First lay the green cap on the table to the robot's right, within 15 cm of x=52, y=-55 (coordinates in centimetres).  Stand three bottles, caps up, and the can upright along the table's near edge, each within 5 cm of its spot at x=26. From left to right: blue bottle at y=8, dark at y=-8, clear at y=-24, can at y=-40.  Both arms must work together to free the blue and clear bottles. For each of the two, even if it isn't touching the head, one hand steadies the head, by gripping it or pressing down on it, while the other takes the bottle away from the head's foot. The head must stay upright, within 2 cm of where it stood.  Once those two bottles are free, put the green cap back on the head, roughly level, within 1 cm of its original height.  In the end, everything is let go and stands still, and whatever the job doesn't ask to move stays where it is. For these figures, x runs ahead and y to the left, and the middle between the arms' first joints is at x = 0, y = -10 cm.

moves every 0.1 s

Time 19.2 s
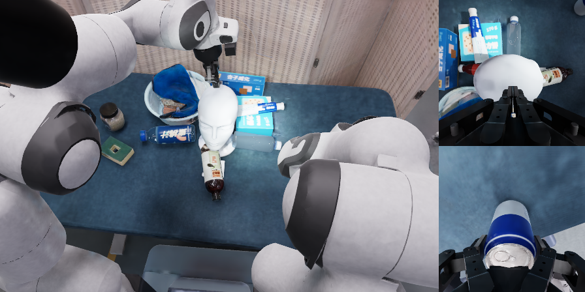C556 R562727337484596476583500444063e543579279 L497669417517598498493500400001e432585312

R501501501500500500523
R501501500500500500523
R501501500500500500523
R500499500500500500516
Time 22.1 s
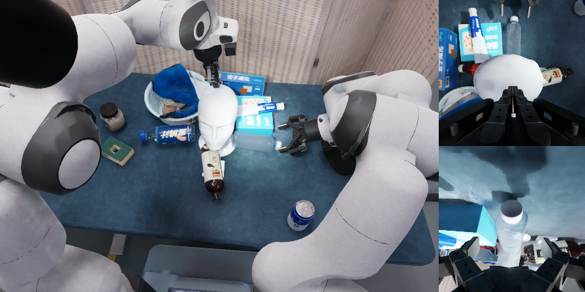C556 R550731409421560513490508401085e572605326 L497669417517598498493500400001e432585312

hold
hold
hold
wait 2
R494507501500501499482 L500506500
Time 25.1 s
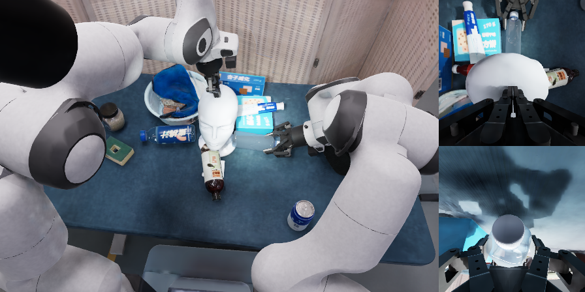C556 R542741411421560514489508401052e571609331 L497679417517598498493499400001e433586315

R508496493499500497460 L499505500
R516493487499500494460 L499505500
R527482474499500486460 L499505500
R530472467498500481490 L500505500
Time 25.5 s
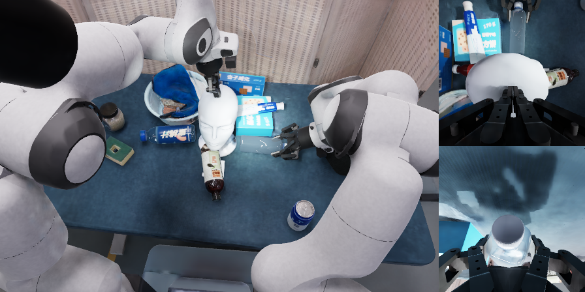C556 R550738405431571514489509401052e568603325 L497679417517598498493499400001e433586315

R524462463497500475490 L499505500
R516460464497499473490 L499505500
R510459464497499472490 L499505500
R507455462496500473490 L499505500
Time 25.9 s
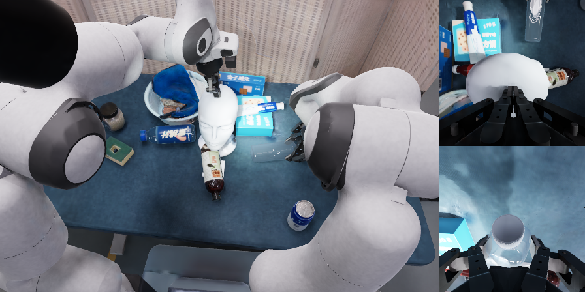C556 R557722391463592510494509401052e553585303 L497679417517598498493499400001e433586315

R503449462496500474490 L499505500
R499446462497500474490 L499505500
R492456459497500473490 L499505500
R487467455497500471490 L500505500
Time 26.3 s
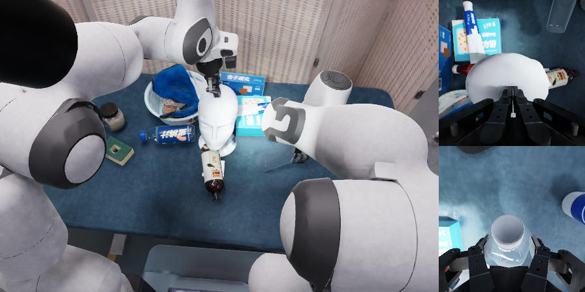C556 R554702376499600506497506400052e540579272 L497679417517598498493499400001e433586315

R478480451497500471490 L499505500
R474485450498500471490 L499505500
R468488450498500472490 L499505500
R464490452498500473490 L499505500
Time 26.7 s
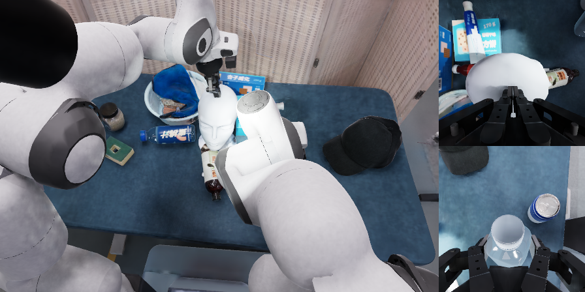C556 R542697355539592503501503400052e528584249 L497679417517598498493499400001e433586314

R459493456498500474490 L499496500
R457495460499500475490 L499486500
R464512469499501479490 L485479500500500496499
R471528477499501483490 L470477500500499492499
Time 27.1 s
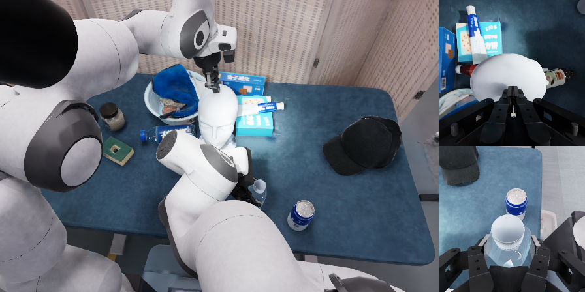C556 R524699339566575502502501400052e523586245 L495673417521598498493500400001e431585312

R488541490499501491490 L451491500500498487499
R496539498500501496490 L446502499500497485499
R503526502 L454506499500497486499
R503519500 L462502499501498489499
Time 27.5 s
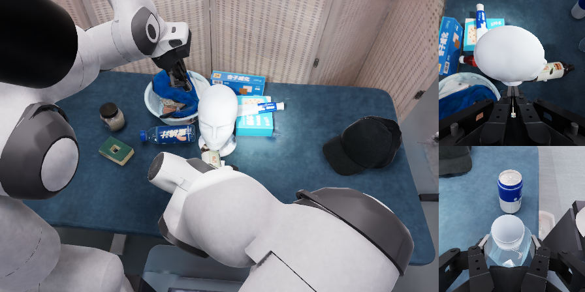C556 R521713337569572500501500400052e521582264 L474673418539592499498500400001e425582305

R502512501 L477499499501499492499
R503510501 L483500498500499495499
R503505502 L492501498
R502502501e503499509 L498499499
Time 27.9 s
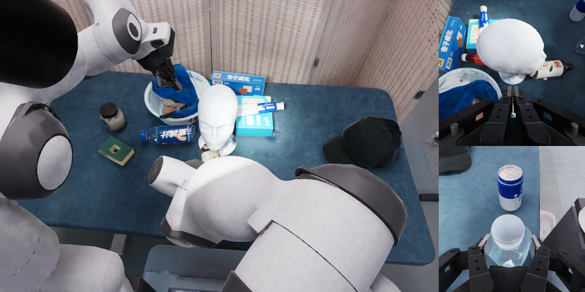C556 R521716337570571500501500400052e522581270 L468673418544590500499500400001e423581304

R502502501 L501499499
R502502501
R503502501
R503502501
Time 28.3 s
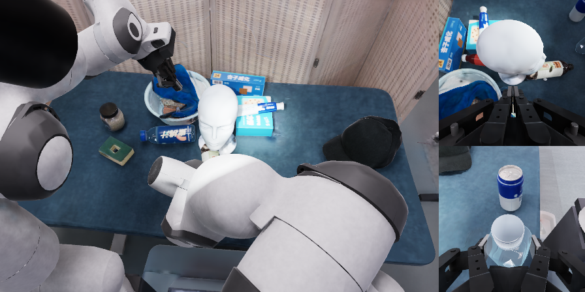C556 R521716337570571501501500400052e522581271 L468673417544590500499500400001e423581304

R503502501
R503502501
R503502501
R503502501
R503502501
R502502501
R502502501
R502502501500500500528 L492506499500500499540
R502502501500500500528 L484512498500500498540
R502502501500500500528 L470523497500499496540
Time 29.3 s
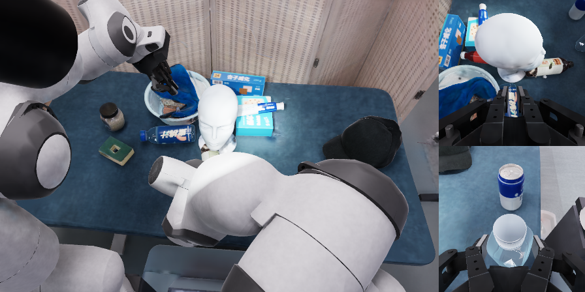C556 R521717337570572501501500400063e522581271 L463676417546589500499500400019e422581304

R503500499500500499521 L464528497500499495540
R497489499500500499512 L458534497500499495537
R492480499 L456536498500498494527
R484464502 L455537498501498494518
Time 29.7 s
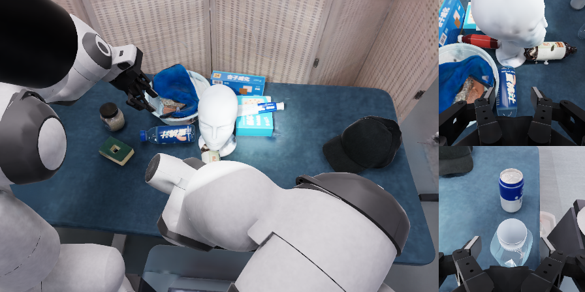C556 R519712338570571501501500400080e522582266 L445690415553585501502500400055e419583308

R481456502 L455537497501499494509
R484455521499498508500 L458539498500499494500
R487461538498496515500 L461542500500498493500
R494467550497496519500 L469548504500499494500
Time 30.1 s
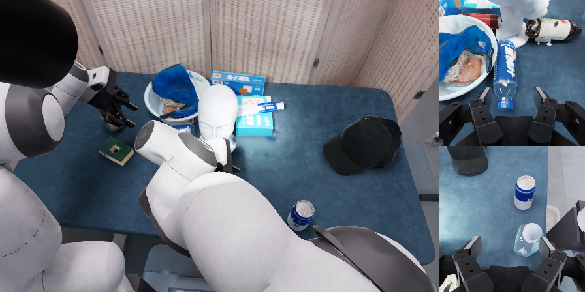C556 R513694349560580503505500400080e523583255 L427707414560580503505500400060e414587318

R493471550496495518500 L476552508500500496500
R490471551497495518500 L491548512
R490470551498495518500 L499543513500499499500
R490471551498495519500 L504528510
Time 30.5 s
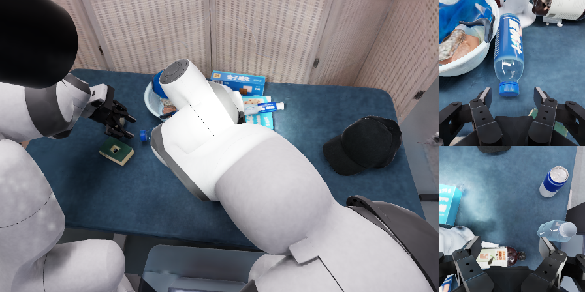C556 R509682371536593505513500401080e527581263 L423726417563578503506500400060e410595332

R490472551497495520500 L502519507501500499500
R489475552497494521500 L499508504
R488476555497494521500 L499503502
R486482556498494519500
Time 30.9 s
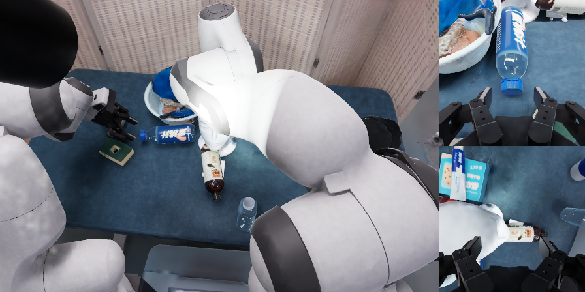C556 R505672393507600504520503402080e534580279 L423730418563578504506500400060e410598335

R484486556498495516500 L502499501
R484494550498496514500 L501500501
R486498544497496513500
R490499529498497510500
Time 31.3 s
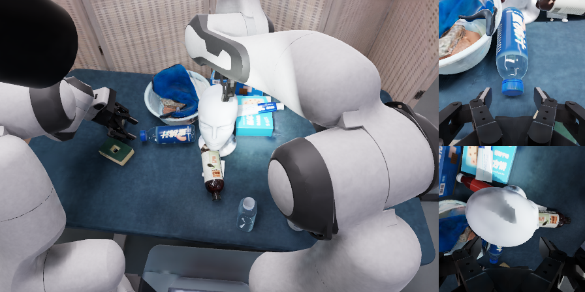C556 R499670413487599502525505403080e540583298 L423730418563577504506501400060e410598335

R493498520499498507500
R497497507500499503500
R498498501
hold
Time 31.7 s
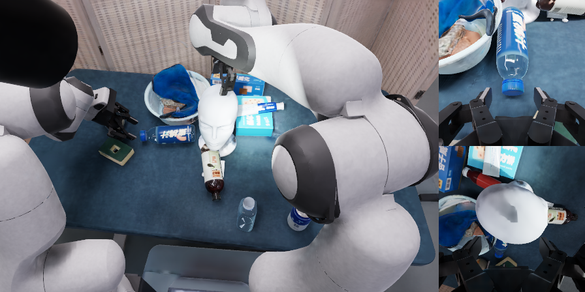C556 R498670417483599501526506404080e542584303 L423730418563577504506500400060e410598335

hold
R500506499499499500460 L504507500
R500513499499499500460 L509515501499499500500
R500519500500500500460 L513523502
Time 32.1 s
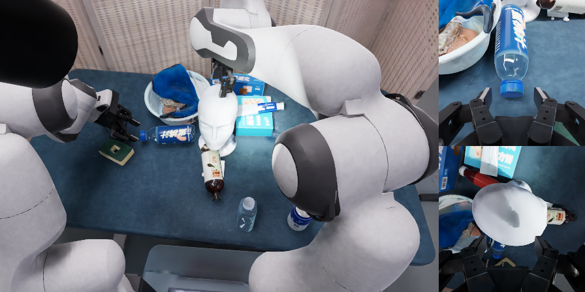C556 R498673416483598500526505404062e542584304 L425734418563577503506499400060e410600337

R500519501501500500460 L514524502
R500515499500500500460 L512519502
R500513500500499500460 L509514502
R500511501500499500462 L504507502
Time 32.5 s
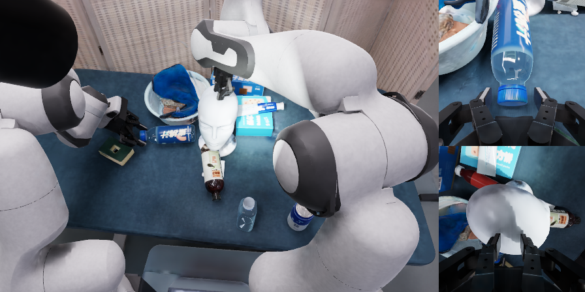C556 R498679416483598501527505404024e542585305 L430741419563577503506499400060e411603341

R500511501501500500471 L501502501
R500509499500500500481
R500509498499500499490
R501506496
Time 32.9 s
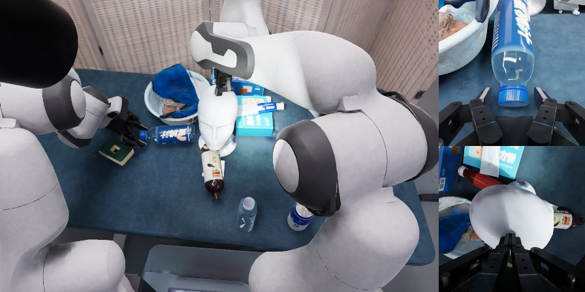C556 R497679417483598502526507404002e542585305 L430741419563577503506499400060e411604341

R501506496
R501506497
R501506497
R501506497
R501506497
R501506497
R501506497
R501506497
R501506497
R501506497
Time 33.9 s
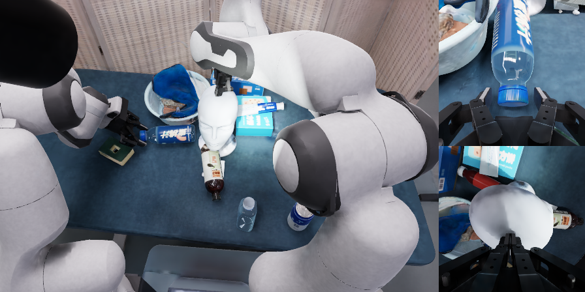C556 R497679417483599502526506404002e542585305 L430741419563578504506499400060e411604341

R501506497 L500500500500500500460
R501506497 L500500500500500500460
R501506497 L500500500500500500460
R501506497 L500500500500500500460
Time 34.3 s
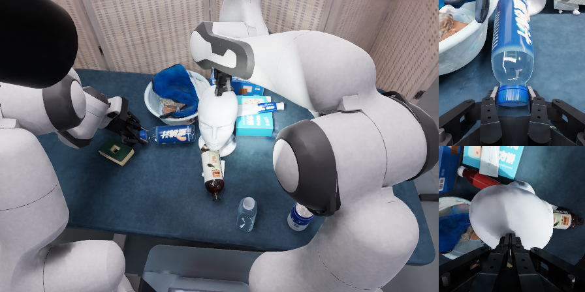C556 R497679417483599502526506404002e542585305 L430741419563578504506500400037e411604341

R501506497 L500500500500500500463
R501506497 L500499500500500500464
R501506497 L493492494500500505464
R501506497 L487485489499500510490
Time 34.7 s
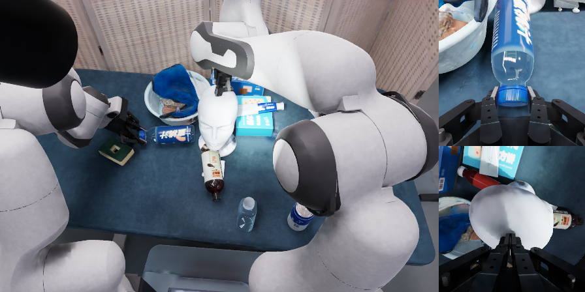C556 R497679417483599502526506404002e542585305 L428740418560580504507500400036e412601338

R501506497 L483471481498500519490
R501506497 L484463478497501524490
R501506497 L489459476498502528490
R501506497 L492460476497502529490
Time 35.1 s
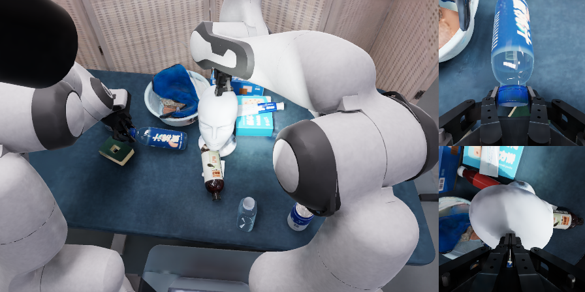C556 R497679417483599502526506404002e542585305 L423725410529596501505500400036e419589322

R501506497 L495464478498505529490
R501506497 L497466480498508529490
R501506497 L501471478500510528490
R501506497 L503473475501512528490
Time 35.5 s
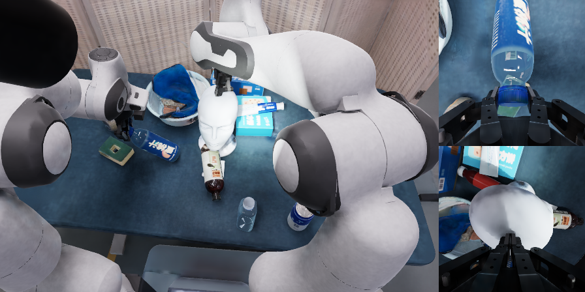C556 R497679417483599502526506404002e542585305 L424711401490599500491499400036e421582304

R501506497 L505474464503513527490
R501506497 L506473455503513526490
R501506497 L507469447504512523490
R501506497 L509464447506510520490
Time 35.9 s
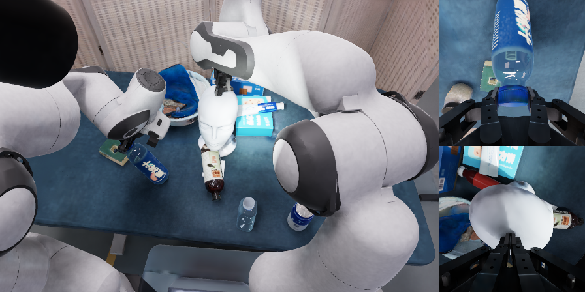C556 R497679417483599502526506404002e542585305 L427701382457590509473497404036e418579284

R501497497 L512469448508509518490
R501487497 L513479444507508518490
R515481495498496497499 L517491441507507519490
R529478494497492494499 L520491444508506519490
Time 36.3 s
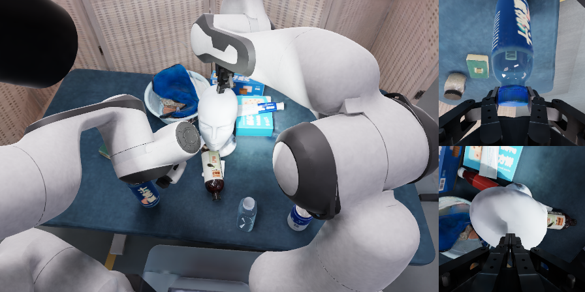C556 R501674415486599499530503405002e542585304 L433694358438575524461497408036e413581263

R547490491495489490499 L520496454508504516490
R553499491494486488499 L517503462507502513490
R548503491495487489499 L509510481504500507490
R540501493496490491499 L504512493502499503490
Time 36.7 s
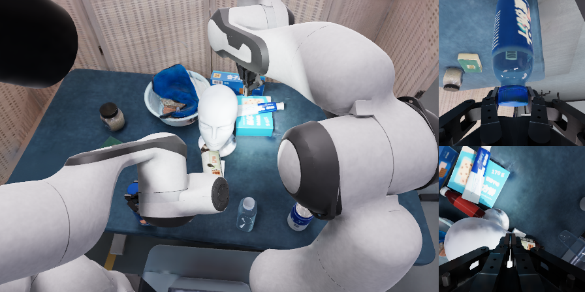C556 R521673412502600491546491412002e544584303 L439698343429563531459498409036e415581262

R527499495497493494499 L500510503
R520499496498495495499 L500508504
R508499499499497498499 L500503503
R503499499 L500502502
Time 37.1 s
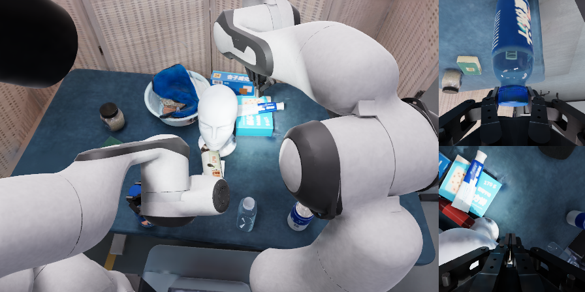C556 R528673411508599489551486415002e545584303 L439700344428563531459498409036e417580265

L499502502
L500502502
L500502502
L500502502
L500502502
L500502502
L500502502
L500502502
L500502502
L500502502
L500502502
R509507498499496496540 L500502502500500500540
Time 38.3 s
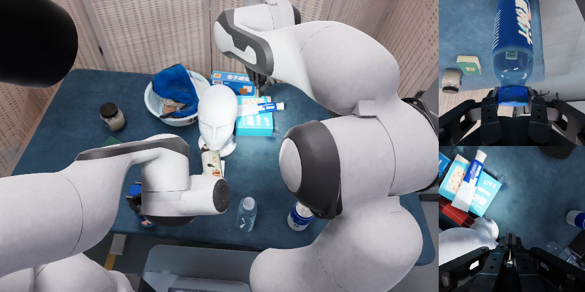C556 R528673410509599488552485416003e545584303 L439700344428562531459498409036e417580265

R519513496497492493540 L500501502500500500540
R534525494495486487540 L500501501500500500540
R542531493493482484540 L500499501501501500540
R548535492493479481540 L504489499501501500530
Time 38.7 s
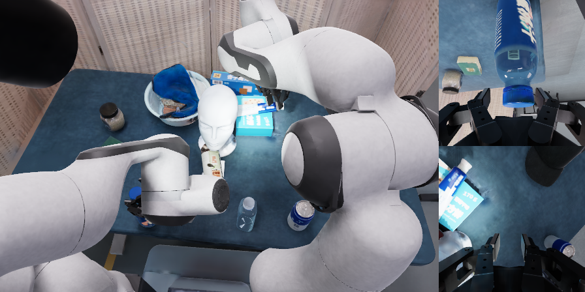C556 R543683407531594484565467431036e546585305 L439700344428562531459498409069e417580265

R547535492493479481540 L506480497500500500521
R548534493493478481540 L514469498499502499512
R548535493492478481536 L521466500498504498500
R549535493493478481527 L528483508494512494500
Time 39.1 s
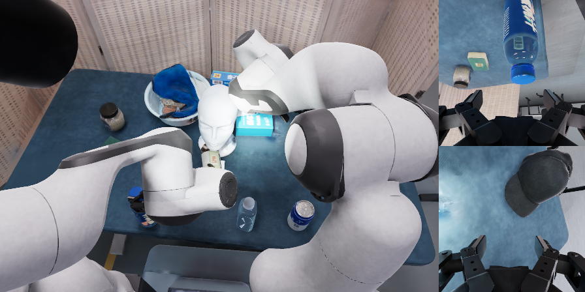C556 R564697403560579487570441459072e548587309 L446689345432565535453498412085e412582259

R549535493493478481518 L530502514489518490500
R547534493493478481509 L530518520488521487500
R546534494493478481500 L529518522489521487500
R541537496494479483500 L533516522490522487500
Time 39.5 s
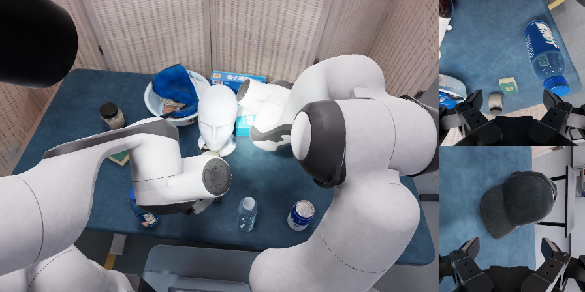C556 R584711399581559501559420489085e551591315 L460694353457581540428496431085e409582261

R537540497494480484500 L534517522489522488500
R527544501495484487500e505523531 L532518522489522488500
R518547504497488490500e502528535 L531518521489521488500
R508535506498492493500 L528518518489521487500
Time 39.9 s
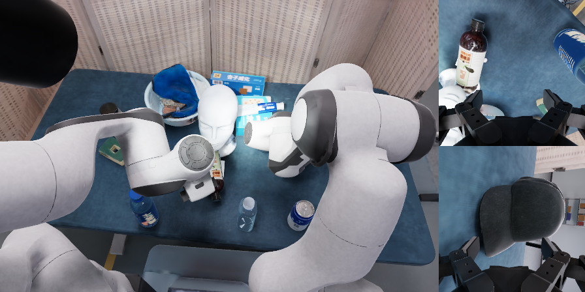C556 R594729398588545515544410507085e554599326 L474702361485592536410502457085e413579272

R505524505499494495500 L527519516489522488500
R503508503500497498500 L531529516490519489500
R500503502 L536538519492515491500
R498500501 L533542515493512493500
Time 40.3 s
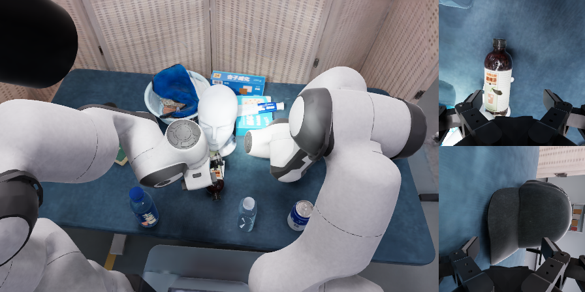C556 R596733399589542518541409509085e555603330 L486715368506597525402511481085e423579290

R498500501 L525538511494511493500
L514524506496508495500
L510517505497506496500
L507508503498503499500
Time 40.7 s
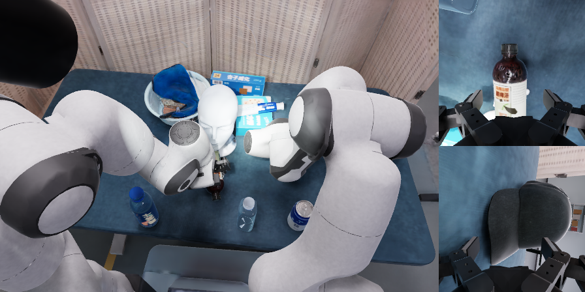C556 R596733399589542518541409509085e555603330 L492725370515597518402517490085e436582301

L504501502
hold
hold
hold
